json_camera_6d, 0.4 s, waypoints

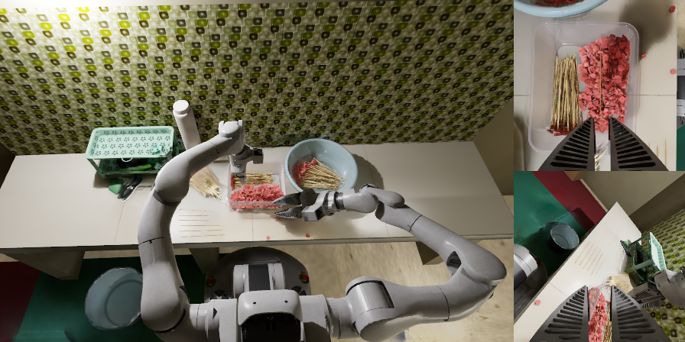R 74 138 1140, -81 15 57, -33 -92 -21, 33. L -55 41 1318, 8 53 84, 4 84 -54, 20. Camera 1293, 1 -54 -84
{"right": {"position": [0.074, 0.138, 1.140], "rotation": [-0.494, 0.359, -0.792, -0.326, -0.921, -0.214], "gripper": 0.033}, "left": {"position": [-0.055, 0.041, 1.318], "rotation": [0.996, -0.078, -0.042, 0.044, 0.843, -0.537], "gripper": 0.020}}

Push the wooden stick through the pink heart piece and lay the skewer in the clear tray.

{"done": true}
